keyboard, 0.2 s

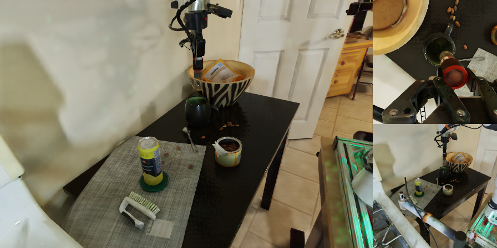R 29 268 819, 2 100 1, 19 0 -98, 39. Camera 537, -2 54 84, 100 4 0

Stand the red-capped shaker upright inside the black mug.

> d2 f9 w2 x23
